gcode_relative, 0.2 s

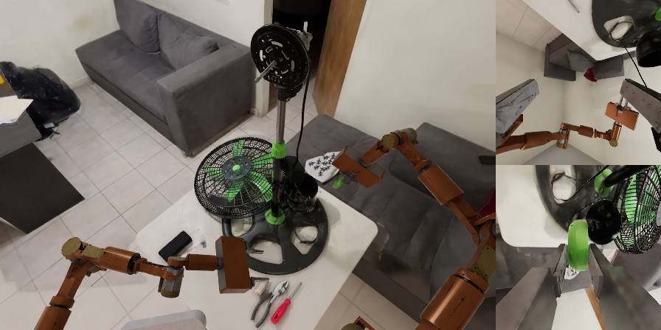R 782 -595 333, 23 18 -96, 64 71 29, 16. L 515 -225 313, 0 -85 -53, 100 0 0, 78. Base. Head 0 60. Camera 231 -150 1187, 62 -9 -78, -16 -99 -2

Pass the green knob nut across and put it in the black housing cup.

T1 G91 G1 X53.6 Y16.3 Z6.3 A-4.8 B2.9 C-6.1 S12.6
